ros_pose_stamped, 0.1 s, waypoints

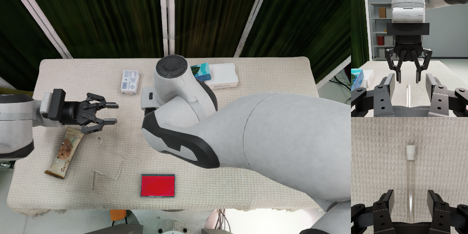R 455 18 111, -1 -1 -100, 100 6 -1, 45. L 441 210 182, 6 -100 0, -100 -6 0, 42. Camera 172 -2 859, 37 2 -93, 6 -100 1
right_pose: {position: {x: 0.4555, y: 0.0177, z: 0.1106}, orientation: {x: 0.687, y: 0.727, z: -0.005, w: 0.001}}
right_gripper: {position: 0.0446}
left_pose: {position: {x: 0.4408, y: 0.2096, z: 0.1824}, orientation: {x: 0.513, y: -0.485, z: 0.514, w: 0.487}}
left_gripper: {position: 0.0419}

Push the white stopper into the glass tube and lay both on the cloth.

right_pose: {position: {x: 0.4543, y: 0.0173, z: 0.1121}, orientation: {x: 0.683, y: 0.730, z: -0.001, w: 0.001}}
right_gripper: {position: 0.0447}
left_pose: {position: {x: 0.4406, y: 0.2091, z: 0.1830}, orientation: {x: 0.514, y: -0.481, z: 0.514, w: 0.490}}
left_gripper: {position: 0.0417}
